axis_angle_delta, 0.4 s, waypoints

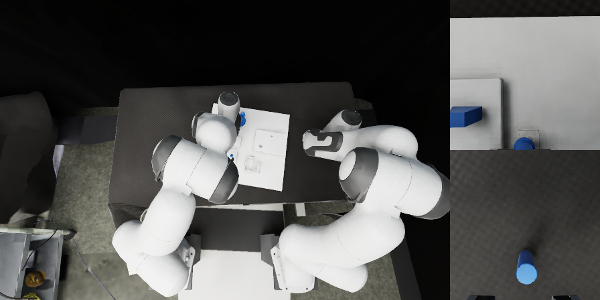R 442 -401 79, 0 0 -100, -17 -99 0, 35. L 538 16 43, -1 0 -100, 98 -20 0, 12. Camera 48 29 1173, 32 0 -95, 0 -100 0

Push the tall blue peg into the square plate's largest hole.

right position: -0.1 0.0 0.3; rotation: -0.76 -0.54 0.36 0.2; gripper: 3.6
left position: 0.1 -0.5 0.1; rotation: -0.06 -0.25 0.97 1.1; gripper: 0.0
